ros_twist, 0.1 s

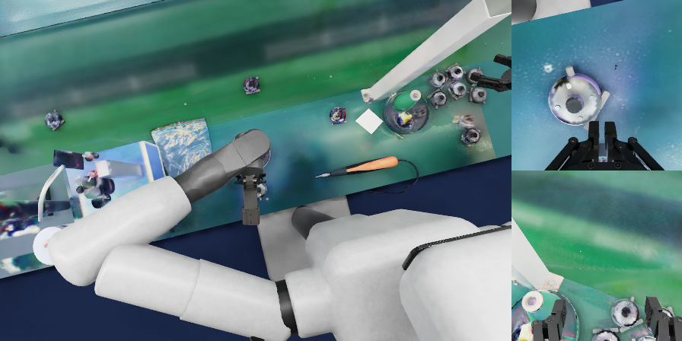R 361 -433 199, 74 32 -59, 38 -93 -3, 72. L 221 215 36, -22 5 -97, 22 98 1, 6. Camera 209 202 835, 6 -2 -100, -23 -97 0

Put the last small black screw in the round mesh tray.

right_twist: {linear: {x: 0.000, y: 0.000, z: 0.000}, angular: {x: 0.00, y: 0.00, z: 0.00}}
right_gripper: {position: 0.072}
left_twist: {linear: {x: -0.053, y: 0.030, z: -0.013}, angular: {x: -0.05, y: -0.08, z: -0.18}}
left_gripper: {position: 0.005}
